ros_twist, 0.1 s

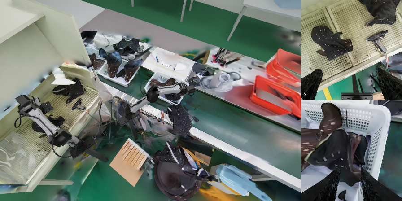R -114 -742 166, 46 -37 -81, -76 -63 -15, 37. L 273 276 371, 47 1 -89, 1 -100 0, 94. Camera -562 -57 1315, 40 -31 -86, -61 -80 0

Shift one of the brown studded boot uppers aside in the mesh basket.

right_twist: {linear: {x: 0.000, y: 0.000, z: 0.000}, angular: {x: 0.00, y: 0.00, z: 0.00}}
right_gripper: {position: 0.036}
left_twist: {linear: {x: 0.000, y: 0.000, z: 0.000}, angular: {x: 0.00, y: 0.00, z: 0.00}}
left_gripper: {position: 0.094}
